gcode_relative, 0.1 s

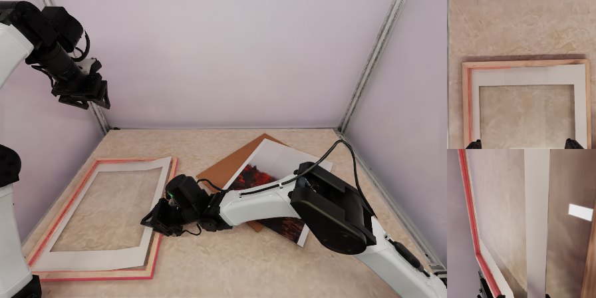R 228 221 39, 7 87 -48, 0 -48 -87, 21. L 438 364 303, 44 1 -90, 1 -100 -1, 54. Camera -86 3 579, 77 0 -64, 0 -100 0

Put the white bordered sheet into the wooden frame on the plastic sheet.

T1 G91 G1 X0.7 Y-1.7 Z7.6 A-0.4 B-0.2 C0.2 S25.3
T2 G91 G1 X0.0 Y0.0 Z0.0 A0.0 B0.0 C0.0 S54.1
